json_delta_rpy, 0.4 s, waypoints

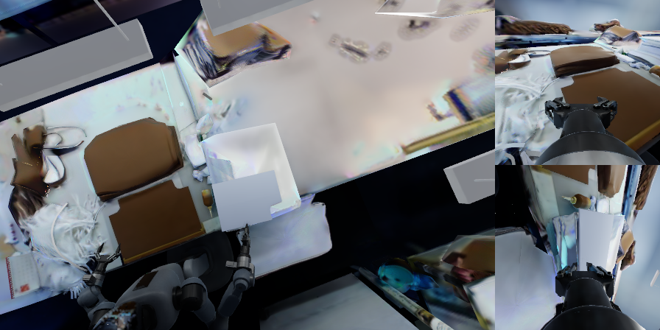R 183 -526 214, 72 -29 -62, 65 -3 76, 26. L 301 315 111, 77 -26 -58, -30 -95 4, 103. Camera 403 -595 1596, 9 -2 -100, -27 -96 0

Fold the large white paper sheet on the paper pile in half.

{"right": {"position": {"x": -11.3, "y": 1.8, "z": 10.0}, "rotation": {"roll": 0.2, "pitch": 0.0, "yaw": 0.0}, "grip": 0.26}}
